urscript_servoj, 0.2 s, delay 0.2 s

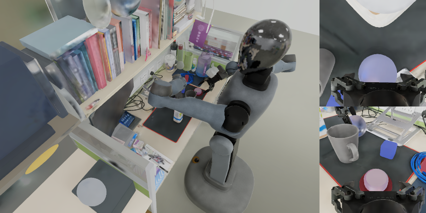R joints -114 31 54 106 35 -3 -37, 332 -342 38, 55 54 -64, 71 -71 0, 99. L joints 144 78 -88 -95 49 -26 35, 464 -99 51, 27 -27 -93, 71 71 0, 103. Camera 7 793 1158, 35 -54 -76, -84 -54 0
servoj([-1.9867, 0.5495, 0.9409, 1.8455, 0.6113, -0.0538, -0.6529]) # right
rq_move(11) # right
servoj([2.5063, 1.3559, -1.5321, -1.6643, 0.8598, -0.4535, 0.6063]) # left
rq_move(0) # left

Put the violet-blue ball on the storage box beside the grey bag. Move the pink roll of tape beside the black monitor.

servoj([-1.8889, 0.5260, 0.8229, 1.8225, 0.6097, -0.0581, -0.6062]) # right
rq_move(23) # right
servoj([2.5566, 1.3629, -1.5491, -1.6278, 0.8958, -0.4661, 0.6069]) # left
rq_move(9) # left
